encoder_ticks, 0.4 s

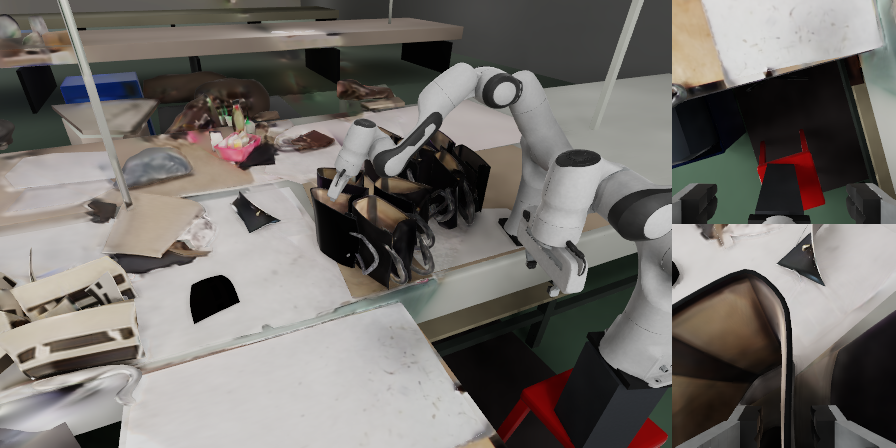R joints -2 34 3 -98 -13 151 76, 738 -292 202, 33 -8 -94, -34 -94 -4, 29. L joints 0 -38 1 -160 -1 119 44, 320 306 301, -4 -2 -100, 3 -100 2, 78. Camera 820 966 867, -6 -85 -53, -100 7 0
2029,2437,2082,935,1897,3763,2916,29,2047,1620,2058,233,2042,3405,2548,78

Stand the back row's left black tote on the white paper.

2034,2431,2077,930,1891,3762,2921,0,2047,1620,2058,233,2042,3405,2548,78
